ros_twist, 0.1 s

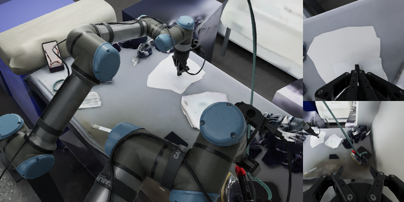R 374 -364 413, 45 1 -89, -1 -100 -1, 88. L 810 203 17, 0 0 -100, -27 -96 0, 0. Camera -53 -508 1098, 44 47 -76, 73 -68 0

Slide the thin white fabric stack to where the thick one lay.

right_twist: {linear: {x: 0.000, y: 0.000, z: 0.000}, angular: {x: 0.00, y: 0.00, z: 0.00}}
right_gripper: {position: 0.088}
left_twist: {linear: {x: 0.000, y: 0.000, z: 0.000}, angular: {x: 0.00, y: 0.00, z: -0.04}}
left_gripper: {position: 0.000}
